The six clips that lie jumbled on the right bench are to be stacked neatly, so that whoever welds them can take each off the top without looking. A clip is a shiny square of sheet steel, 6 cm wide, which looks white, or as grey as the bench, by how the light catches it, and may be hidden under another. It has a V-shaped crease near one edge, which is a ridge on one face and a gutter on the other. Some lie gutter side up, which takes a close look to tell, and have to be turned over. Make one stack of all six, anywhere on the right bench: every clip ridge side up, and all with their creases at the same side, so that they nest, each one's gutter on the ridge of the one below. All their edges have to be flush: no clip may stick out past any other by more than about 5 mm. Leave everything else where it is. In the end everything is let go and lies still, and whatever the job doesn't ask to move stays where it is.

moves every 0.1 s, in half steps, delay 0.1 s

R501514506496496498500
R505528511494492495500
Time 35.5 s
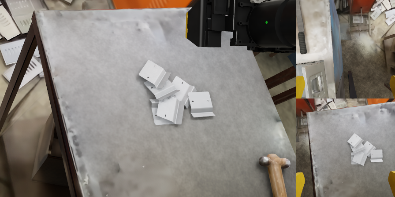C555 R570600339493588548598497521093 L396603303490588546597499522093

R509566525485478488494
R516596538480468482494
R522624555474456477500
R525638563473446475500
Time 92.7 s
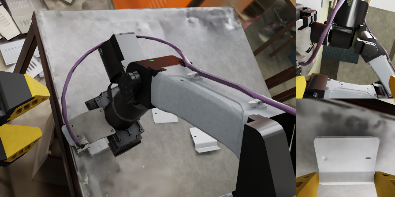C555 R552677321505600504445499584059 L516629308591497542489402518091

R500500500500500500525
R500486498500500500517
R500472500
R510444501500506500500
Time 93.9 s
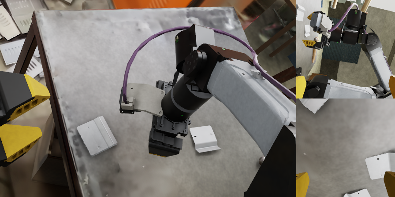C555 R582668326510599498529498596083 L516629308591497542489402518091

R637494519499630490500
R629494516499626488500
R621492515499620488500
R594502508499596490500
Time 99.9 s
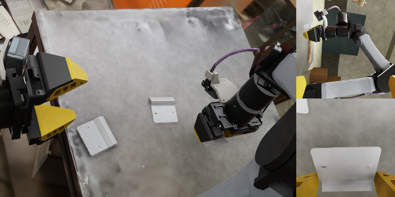C555 R608667325504599486595500532059 L528625315595493532489401513091

R408440536580438523504 L527542515493512511500
R412436555590434520500 L517540512493508509500
R413428563599430515490 L511538509493504509500
R412420565601428511490 L509536511493504507500
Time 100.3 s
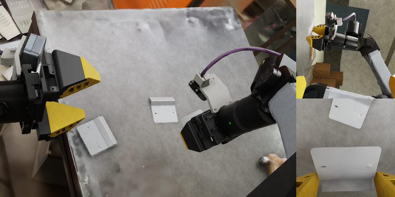C555 R594661323491599514583500555059 L531626316596495527491401513091

R411416559604426505504 L509534511493502507500
R410410555606424503500 L509534513495502508500
R408406546609422500490 L507530511495502508500
R407400540611420496490 L503518506
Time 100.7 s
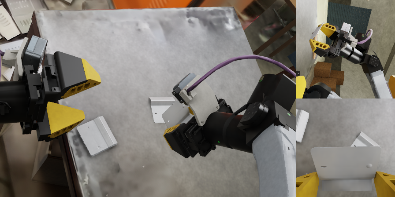C555 R578654325473583548560475576059 L532630317596498526494401515091

R406396530614420492504 L502506502
R405394522616420488500
R404394512618420487490
R401394503620420485490
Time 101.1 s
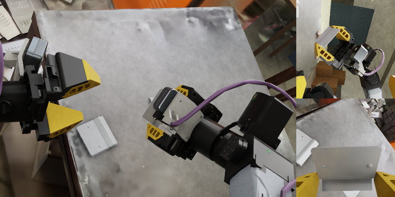C555 R565646326453558566532442575059 L533631318597500526495401516091

R402398497617424482504
R404400494615428482500
R418406493604438483490
R432412495596448486490
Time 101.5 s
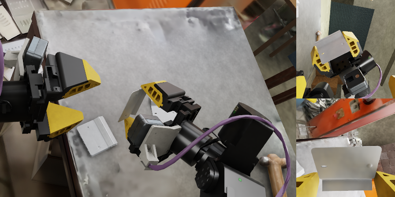C555 R550640323432533565506414550059 L533631318597500526495401516091

R452420497580462489504
R464426498569470491500
R478432500555482494490
R486440500545486495490
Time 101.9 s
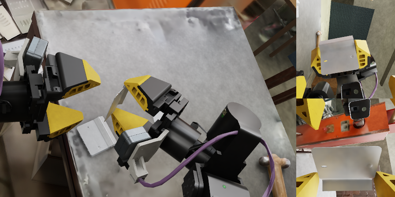C555 R544637323424523561498405532059 L533631318597500526495401516091

R492448499537490496504
R494452499532492497500
R494456499530492497490
R494456499528494497490
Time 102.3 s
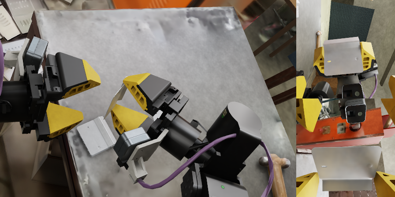C555 R543635323422520560496404527059 L533631318597500526495401516091

R496462500525494497504
R498470500520496498500
R498478500514498498490
R500486502508500499490
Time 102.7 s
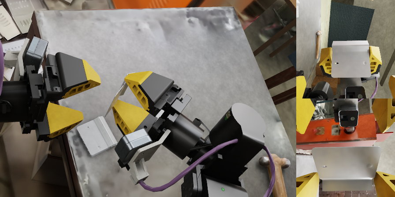C555 R543630323421514559495402517059 L533631318597500526495401516091

R502494502504502498504
hold
R502500502500502500490
hold
